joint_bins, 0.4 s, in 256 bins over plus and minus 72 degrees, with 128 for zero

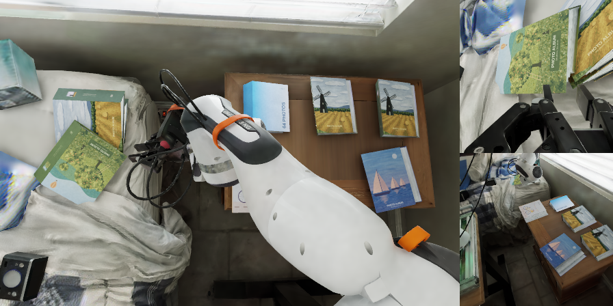R joints 22 57 9 -91 93 134 72, 561 489 78, 0 89 -47, 82 -26 -51, 32. Camera 427 323 876, 15 -9 -98, -5 -100 8

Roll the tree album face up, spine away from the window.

127 133 129 131 130 128 162 94
